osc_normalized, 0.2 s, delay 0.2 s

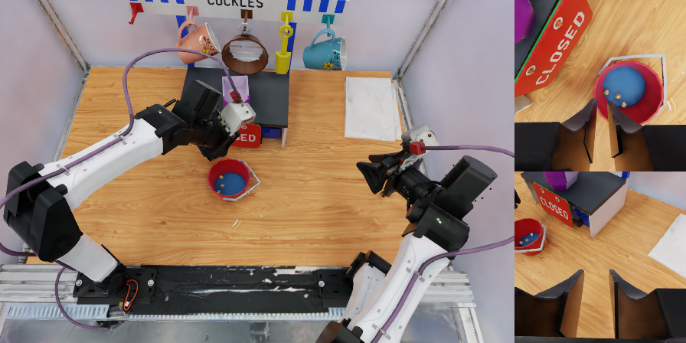R 221 -289 261, 82 53 -21, 54 -84 0, 29. L 312 39 156, 36 -49 -79, -85 -52 -7, 15. Camera -112 -39 855, 46 -1 -89, 0 -100 2

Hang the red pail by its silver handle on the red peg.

[0.000, 0.000, 0.000, 0.000, 0.000, 0.000, 0.29, -0.096, -0.207, -0.091, 0.058, 0.084, 0.002, 0.66]
